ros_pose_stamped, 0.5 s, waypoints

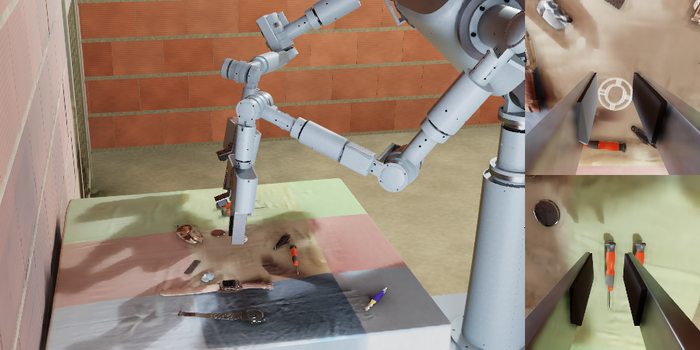R 545 -124 78, 21 4 -98, 17 -99 0, 30. L 573 133 67, 9 -1 -100, 0 -100 1, 34. Camera 820 1725 865, -18 -91 -37, -98 19 0
right_pose: {position: {x: 0.5447, y: -0.1241, z: 0.0784}, orientation: {x: -0.990, y: -0.085, z: -0.108, w: 0.012}}
right_gripper: {position: 0.0305}
left_pose: {position: {x: 0.5730, y: 0.1332, z: 0.0672}, orientation: {x: 0.999, y: -0.001, z: 0.047, w: 0.007}}
left_gripper: {position: 0.0341}

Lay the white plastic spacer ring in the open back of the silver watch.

right_pose: {position: {x: 0.5437, y: -0.1267, z: 0.0742}, orientation: {x: -0.991, y: -0.083, z: -0.107, w: 0.010}}
right_gripper: {position: 0.0294}
left_pose: {position: {x: 0.5595, y: 0.3551, z: 0.0631}, orientation: {x: 0.998, y: -0.041, z: 0.050, w: 0.006}}
left_gripper: {position: 0.0294}
